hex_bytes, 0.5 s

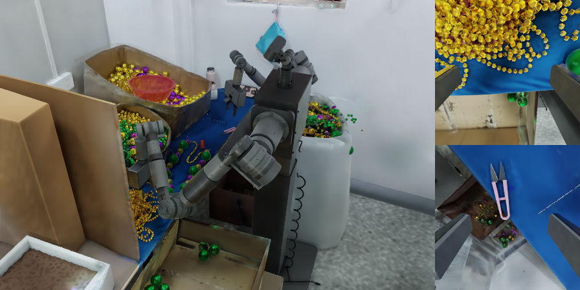R 78 1121 1978, -14 99 5, -47 -11 87, 62. L -299 1127 1301, 0 100 -2, 42 2 91, 73. Camera 1258, 0 56 83, 100 0 0

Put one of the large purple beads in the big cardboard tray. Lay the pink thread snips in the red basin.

8377CF9AF9896BD5FF79BA7ADF16557E88AC941557
